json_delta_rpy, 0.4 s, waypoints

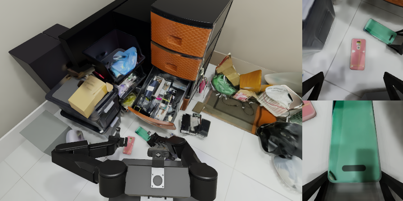R 437 56 15, 39 51 -77, 79 -61 0, 78. L 329 283 269, 50 -5 -86, -9 -100 0, 96. Camera -103 17 1449, 57 3 -82, 4 -100 -1

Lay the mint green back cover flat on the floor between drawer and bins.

{"right": {"position": {"x": -3.7, "y": 7.2, "z": -0.3}, "rotation": {"roll": 0.2, "pitch": -0.3, "yaw": 0.6}, "grip": 0.60}}
